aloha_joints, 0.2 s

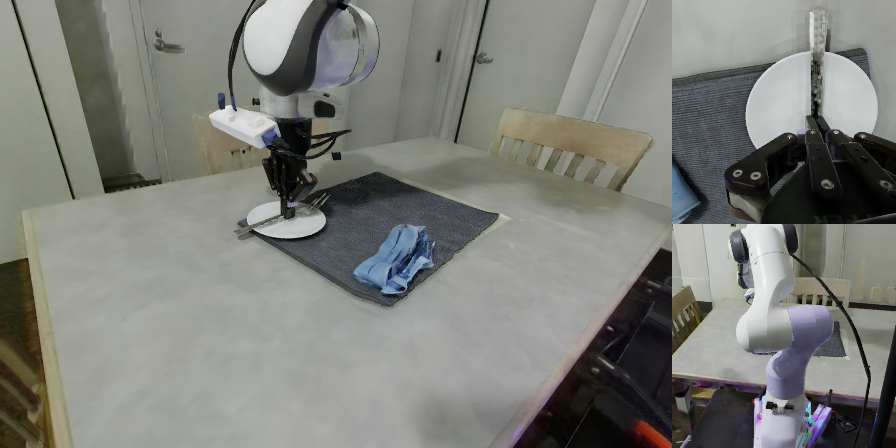R joints 28 48 -12 -90 12 137 98, 661 216 30, 0 0 -100, 100 3 0, 6. Camera 186 518 314, 66 -58 -48, -63 -77 7
[0.496, 0.843, -0.212, -1.570, 0.210, 2.399, 1.718, 0.07]

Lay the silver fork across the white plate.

[0.496, 0.843, -0.212, -1.570, 0.210, 2.399, 1.717, 0.52]
